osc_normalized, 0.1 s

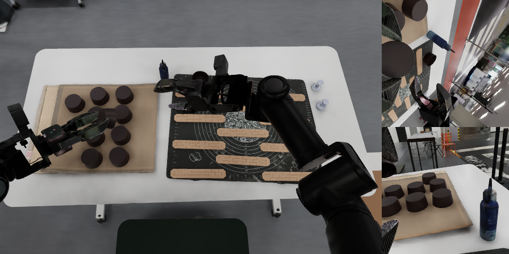R 540 74 131, 19 86 -48, -16 -45 -88, 84. L 473 232 141, 58 -78 -24, -57 -60 56, 57. Camera 152 -1 854, 38 -3 -93, -2 -100 2

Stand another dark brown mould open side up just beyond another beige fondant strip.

[-0.050, 0.049, 0.043, 0.090, 0.071, -0.014, -0.79, -0.011, -0.057, 0.037, -0.099, -0.011, 0.015, -0.01]
